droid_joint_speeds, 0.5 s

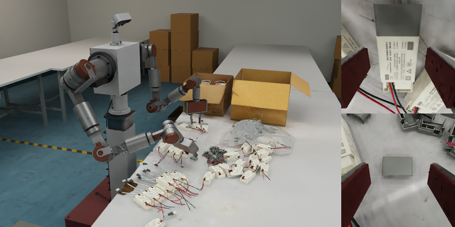R joints 128 -76 -118 -81 55 78 -39, 496 -101 48, 25 59 -77, 92 -39 0, 55. L joints -98 -100 103 -119 10 128 -135, 382 385 44, 0 0 -100, 80 60 0, 54. Camera 944 -1676 885, -32 88 -34, 94 34 0

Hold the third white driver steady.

[0.03, -0.08, -0.04, 0.11, -0.06, -0.08, 0.01, 0.36, 0.07, 0.06, 0.03, 0.05, -0.08, -0.12, -0.08, 0.84]
